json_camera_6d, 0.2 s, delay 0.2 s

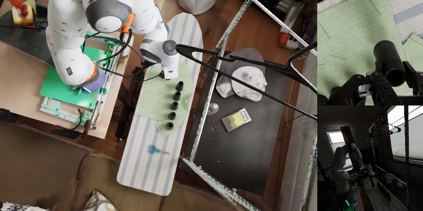R 54 -190 1208, 2 15 99, 63 -77 10, 33. Camera 1425, 0 -16 -99
{"arm": {"position": [0.054, -0.190, 1.208], "rotation": [-0.780, -0.617, 0.104, 0.625, -0.773, 0.103], "gripper": 0.033}}

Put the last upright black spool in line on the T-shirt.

{"arm": {"position": [0.105, -0.203, 1.219], "rotation": [-0.770, -0.631, 0.096, 0.638, -0.760, 0.121], "gripper": 0.000}}
